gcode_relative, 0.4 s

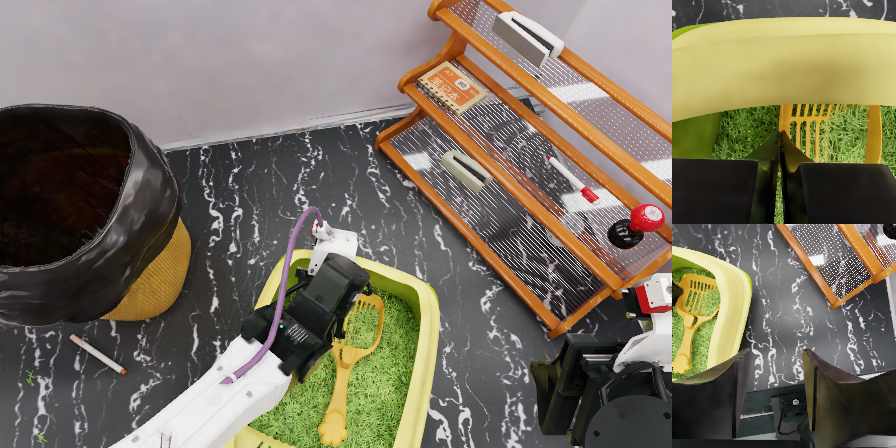R 175 -243 296, 76 -13 -63, -17 -99 0, 50. L 344 -18 63, 56 -21 -80, -38 -92 -3, 2. Camera 150 -7 743, 44 -7 -89, -17 -98 -1

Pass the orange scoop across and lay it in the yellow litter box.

T1 G91 G1 X0.4 Y0.3 Z0.0 A-0.4 B0.3 C0.1 S49.8
T2 G91 G1 X0.4 Y-0.4 Z0.2 A0.0 B-0.3 C-0.1 S29.8
